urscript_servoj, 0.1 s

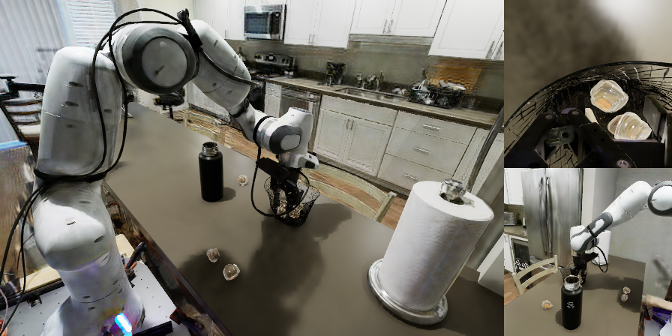R joints -4 20 -4 -115 2 130 0, 570 -77 52, -10 2 -99, 16 99 0, 63. Camera -15 -498 594, 62 62 -48, 72 -70 4
servoj([-0.0737, 0.3542, -0.0641, -2.0097, 0.0280, 2.2660, 0.0039])
rq_move(75)

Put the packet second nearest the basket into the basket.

servoj([-0.0661, 0.2958, -0.0650, -1.9814, 0.0157, 2.1723, 0.0125])
rq_move(74)
